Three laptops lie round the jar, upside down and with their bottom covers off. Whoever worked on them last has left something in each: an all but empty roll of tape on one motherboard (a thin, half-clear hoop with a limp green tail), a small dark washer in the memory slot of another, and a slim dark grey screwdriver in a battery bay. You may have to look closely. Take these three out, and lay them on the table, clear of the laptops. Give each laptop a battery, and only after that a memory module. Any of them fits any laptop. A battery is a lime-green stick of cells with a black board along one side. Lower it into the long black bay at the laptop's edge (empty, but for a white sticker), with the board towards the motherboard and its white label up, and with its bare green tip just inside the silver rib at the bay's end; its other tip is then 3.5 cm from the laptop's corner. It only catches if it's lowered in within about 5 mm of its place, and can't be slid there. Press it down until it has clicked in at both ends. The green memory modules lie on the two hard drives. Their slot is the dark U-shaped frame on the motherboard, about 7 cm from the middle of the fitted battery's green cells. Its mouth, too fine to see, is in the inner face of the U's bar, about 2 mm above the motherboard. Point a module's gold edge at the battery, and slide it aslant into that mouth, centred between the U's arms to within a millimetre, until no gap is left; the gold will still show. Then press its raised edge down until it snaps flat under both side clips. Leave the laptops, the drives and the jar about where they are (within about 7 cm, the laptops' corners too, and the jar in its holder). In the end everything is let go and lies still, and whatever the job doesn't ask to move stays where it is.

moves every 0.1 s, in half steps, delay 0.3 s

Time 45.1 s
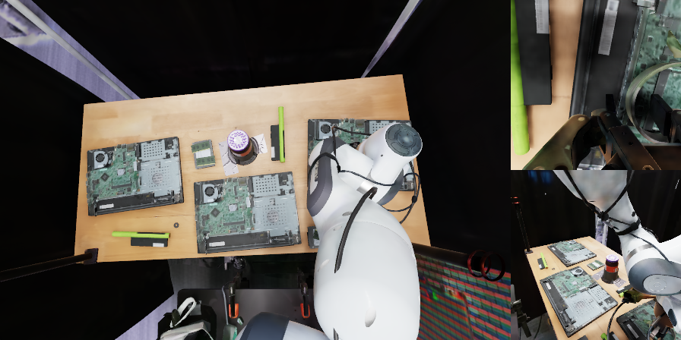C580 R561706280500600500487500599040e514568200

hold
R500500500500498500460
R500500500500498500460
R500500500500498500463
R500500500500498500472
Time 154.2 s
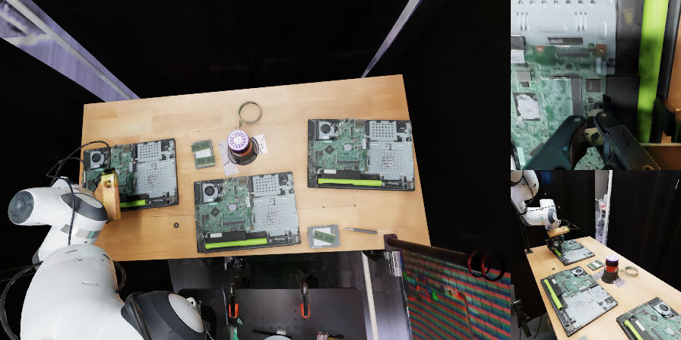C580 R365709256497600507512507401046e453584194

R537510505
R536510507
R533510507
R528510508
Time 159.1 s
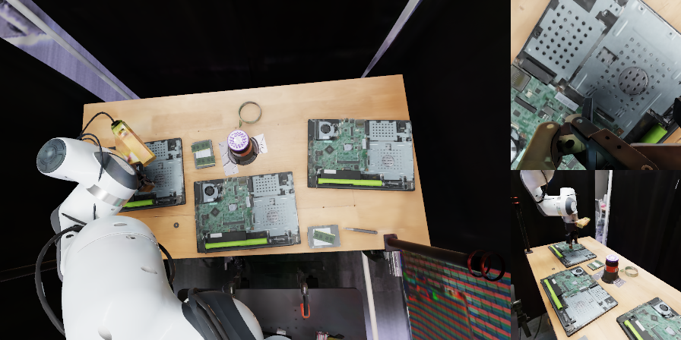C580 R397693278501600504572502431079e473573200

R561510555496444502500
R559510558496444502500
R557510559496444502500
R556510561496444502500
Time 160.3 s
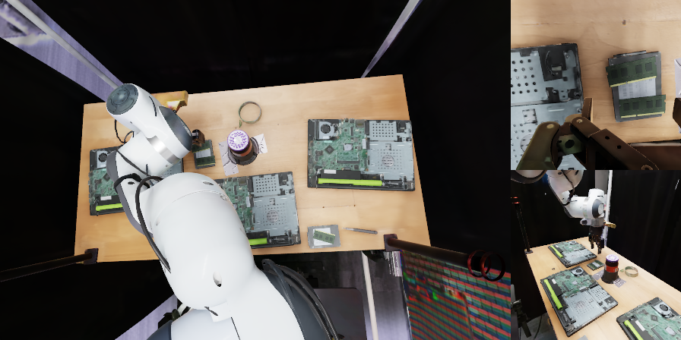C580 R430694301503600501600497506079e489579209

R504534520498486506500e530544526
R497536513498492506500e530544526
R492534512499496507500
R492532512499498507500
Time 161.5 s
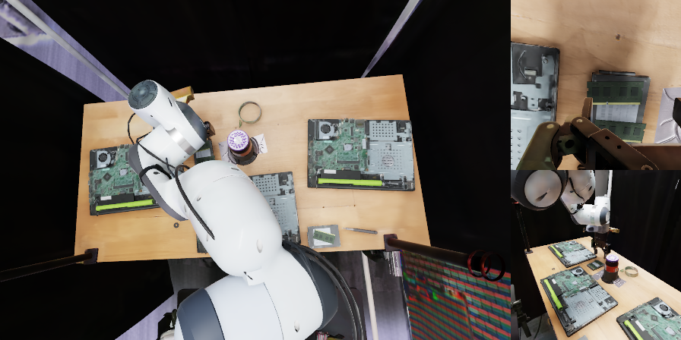C580 R435702306503600500597497526079e495589214

R489504504500504506500
R492504504499504504500
R495506503
R497504503
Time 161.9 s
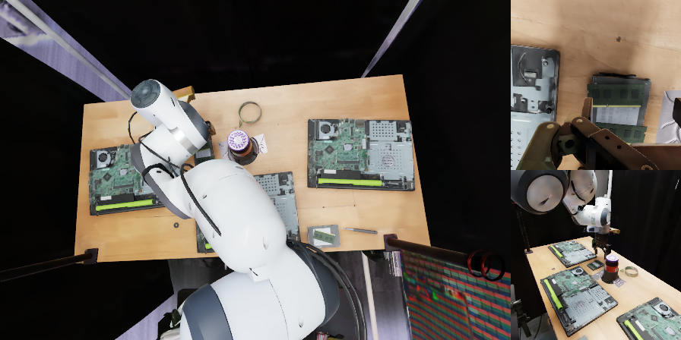C580 R435702307502600500597498526079e496590215

hold
hold
hold
hold
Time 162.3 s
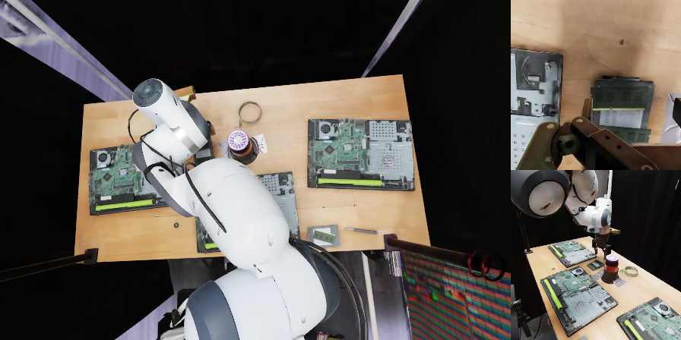C580 R434703307500600499597500524079e497591215

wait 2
R497512497
R495524496
R493534496501498498500
R491540498
R489532501e504526508
R490528505e505526510
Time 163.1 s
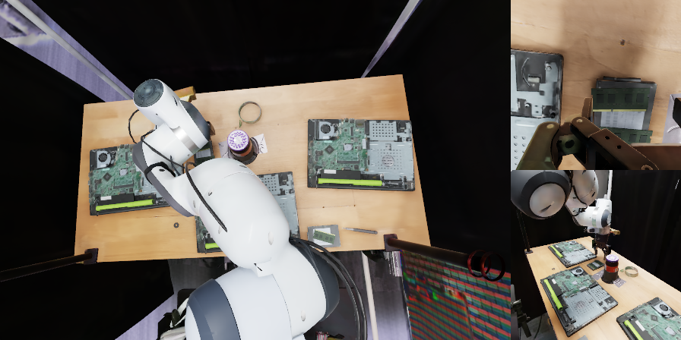C580 R434704307500600499597500524079e497592216

R489524507
R492520506
R495520506
R493520505
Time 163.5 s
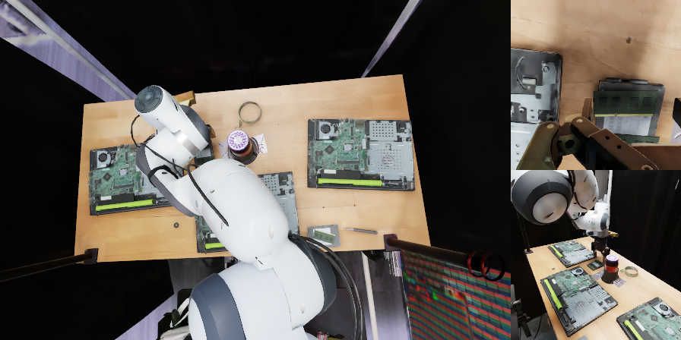C580 R434709306502600499597498525079e497595217

R493518505
R493518505e512524508
R492514506e513522506
R493512505
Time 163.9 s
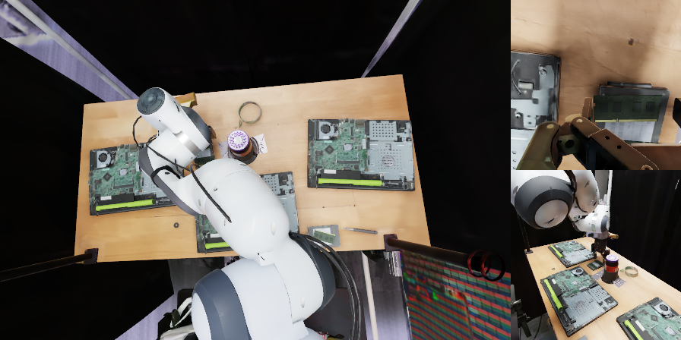C580 R434711306502600499597498525079e497597217

R496510502
R496506502
R494504500
R494502500
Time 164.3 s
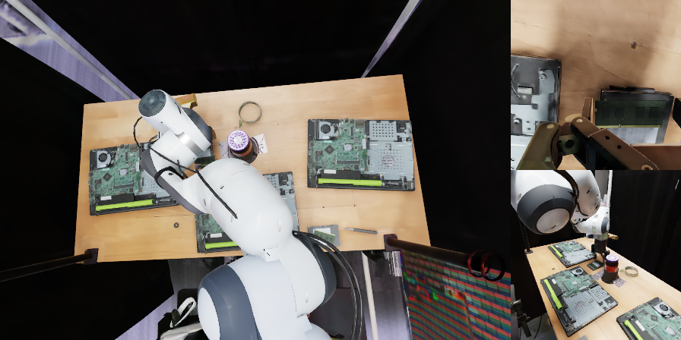C580 R433713306502600500597498525079e498599218

R496502499
hold
hold
hold
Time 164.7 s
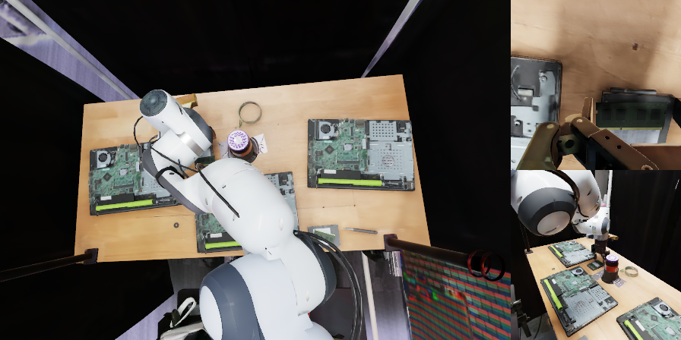C580 R433713307501600500597499524079e499600218

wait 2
R500500500500498500494
R500500500500498500494
R500500500500498500490
R500498500500498500495
R500498500500498500478
R501500498500498500483e512508502
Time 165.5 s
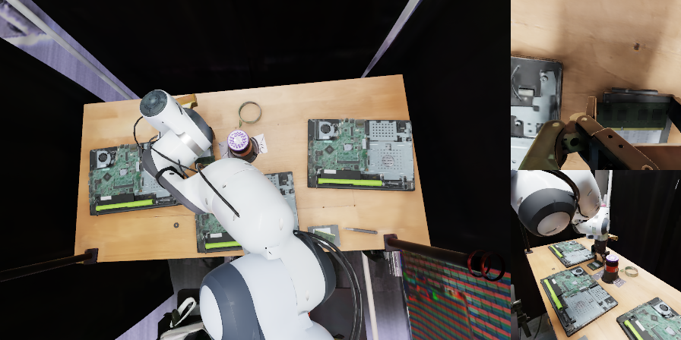C580 R433714306501600500597499525073e499600218

R501500498500498500484e512508502
R501502498499500502484
R503502500499502502484
hold
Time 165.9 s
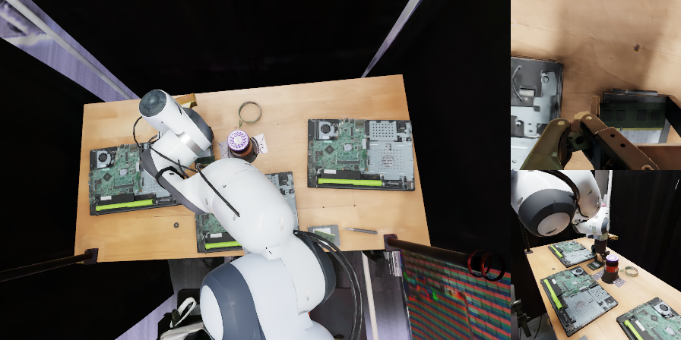C580 R432713307501600500597499526067e499600218

hold
hold
hold
R498456499
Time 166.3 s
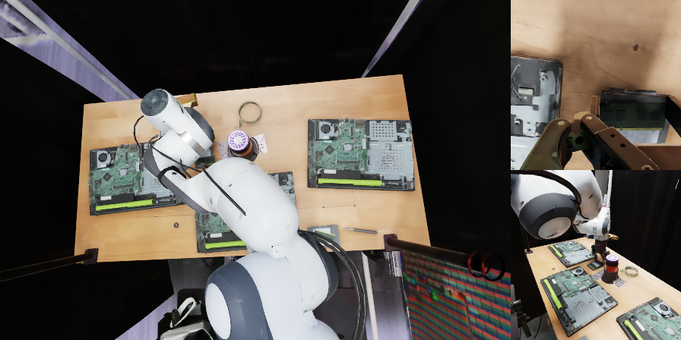C580 R433713307500600500597500526067e500601219

R498412499
R485384495503502500490
R478370489506502500490
R455394475510502498490
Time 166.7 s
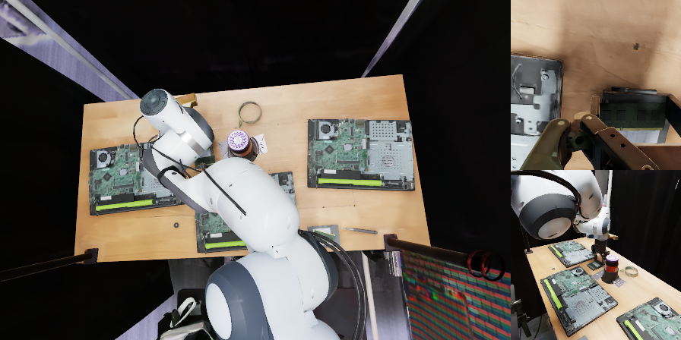C580 R432712307500600499597500525067e500600218

R437424460510504498490
R443456456508504496490
R434478457511504496490
R429488463514504499490
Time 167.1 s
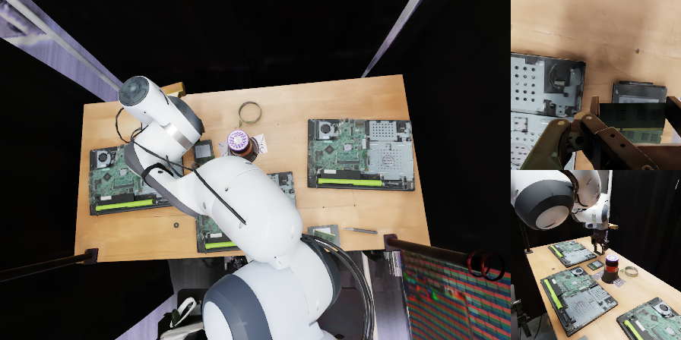C580 R428698308498600502597501524067e501595217

R424492466518504500490
R422492468521506500490
R421490469523506498490
R422488471523506498490
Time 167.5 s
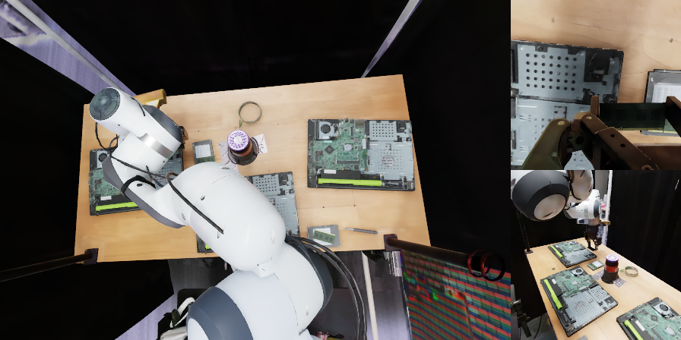C580 R415694302498600506598501522067e496591215

R421486472523506498490
R421486472523506498490
R421486475523506498490
R420486477523506498490
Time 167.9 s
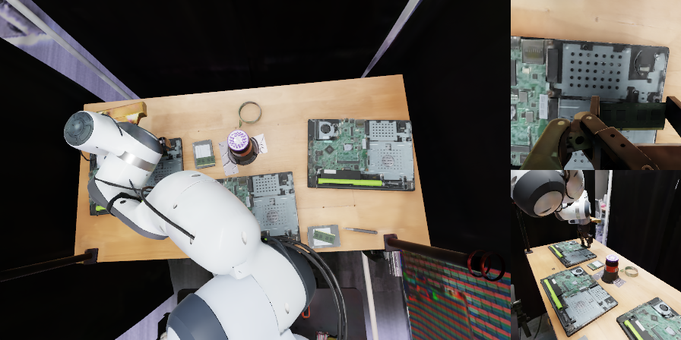C580 R401695297497599513598500519067e490591214

R419484478523506501490
R416484481523506501490
R416482484524506502490
R412482486524506502490
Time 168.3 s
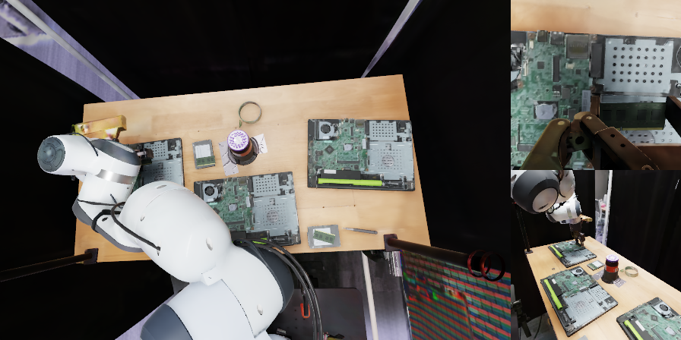C580 R387695291498598521599499516067e482591213

R411484487523504504490
R436486495517502504490
R450506500513502503490
R464524506512502505490
